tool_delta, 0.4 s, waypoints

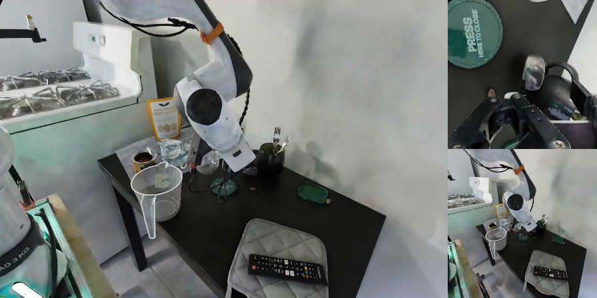R 66 403 587, 28 75 59, 20 -65 73, 55. Camera 513, 2 53 85, 100 -3 0

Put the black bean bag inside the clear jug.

R494493505501497500499
